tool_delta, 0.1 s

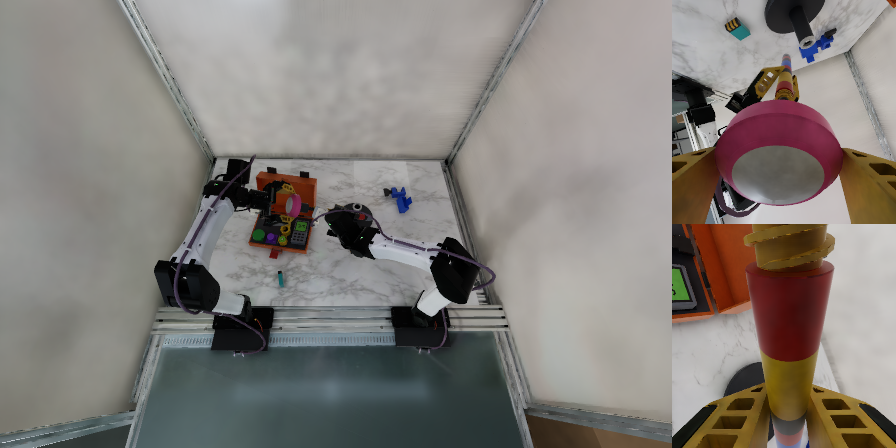R 13 791 503, -24 49 84, 36 -75 55, 21. L -122 697 466, 83 52 18, 1 -34 94, 76. Camera 969, 2 87 50, 100 -2 0

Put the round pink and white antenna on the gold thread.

R500500500500500500479 L506500501498504501460
